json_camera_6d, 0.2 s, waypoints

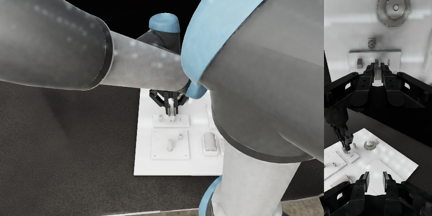R 268 -44 796, -52 11 85, 70 -52 49, 26. L 31 6 914, 9 77 64, 100 -7 -6, 11. Camera 717, 0 -70 -72
{"right": {"position": [0.268, -0.044, 0.796], "rotation": [-0.492, -0.850, -0.191, 0.700, -0.516, 0.493], "gripper": 0.026}, "left": {"position": [0.031, 0.006, 0.914], "rotation": [0.001, -0.640, 0.769, 0.996, -0.067, -0.058], "gripper": 0.011}}

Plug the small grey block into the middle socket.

{"right": {"position": [0.268, -0.044, 0.796], "rotation": [-0.491, -0.850, -0.192, 0.701, -0.516, 0.492], "gripper": 0.026}, "left": {"position": [0.031, 0.005, 0.919], "rotation": [0.001, -0.639, 0.769, 0.996, -0.067, -0.058], "gripper": 0.000}}
